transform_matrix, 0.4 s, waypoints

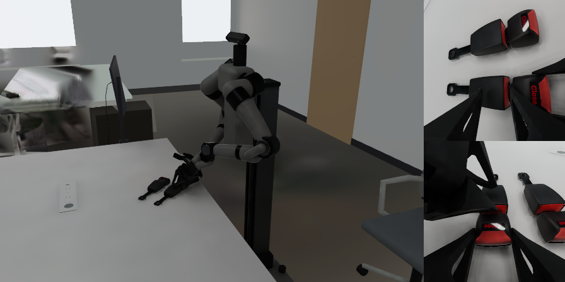R 310 1 26, 72 56 -41, 61 -79 0, 49. L 351 40 46, 61 -30 -74, -73 -57 -37, 39. Base. Camera 727 1554 821, -32 -88 -34, -94 34 0
right matrix: 0.324 0.612 0.721 0.310 0.251 -0.791 0.558 0.001 0.912 0.000 -0.409 0.026; gripper: 0.049
left matrix: 0.313 -0.730 0.607 0.351 -0.763 -0.574 -0.297 0.040 0.566 -0.370 -0.737 0.046; gripper: 0.039
base: 0.000 0.000 0.000

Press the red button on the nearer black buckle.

right matrix: 0.328 0.600 0.729 0.308 0.246 -0.800 0.548 -0.001 0.912 -0.001 -0.410 0.025; gripper: 0.034
left matrix: 0.313 -0.730 0.607 0.358 -0.763 -0.574 -0.297 0.039 0.566 -0.370 -0.737 0.036
base: 0.000 0.000 0.001
